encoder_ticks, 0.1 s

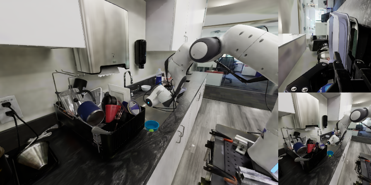R joints -14 60 -1 -89 -95 96 57, 578 -419 81, -12 -99 -2, -1 3 -100, 16. Camera 247 570 441, 54 -77 -34, -82 -58 0
1892,2731,2036,1035,967,3146,2699,16

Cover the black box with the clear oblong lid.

1899,2761,2027,1058,947,3142,2717,0
